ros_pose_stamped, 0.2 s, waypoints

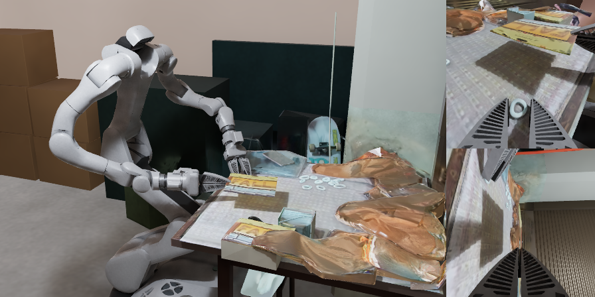R 408 -74 90, 93 36 -4, 5 -2 100, 1. L 412 123 19, 48 -57 -67, -76 -65 0, 42. Camera 976 -1663 851, -33 88 -34, 94 35 0
right_pose: {position: {x: 0.4079, y: -0.0741, z: 0.0901}, orientation: {x: 0.415, y: 0.588, z: 0.579, w: 0.383}}
right_gripper: {position: 0.0010}
left_pose: {position: {x: 0.4124, y: 0.1234, z: 0.0191}, orientation: {x: 0.829, y: -0.383, z: 0.369, w: 0.171}}
left_gripper: {position: 0.0416}

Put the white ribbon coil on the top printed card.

right_pose: {position: {x: 0.4079, y: -0.0742, z: 0.0900}, orientation: {x: 0.415, y: 0.588, z: 0.579, w: 0.383}}
right_gripper: {position: 0.0000}
left_pose: {position: {x: 0.4133, y: 0.1247, z: 0.0182}, orientation: {x: 0.829, y: -0.383, z: 0.369, w: 0.171}}
left_gripper: {position: 0.0327}
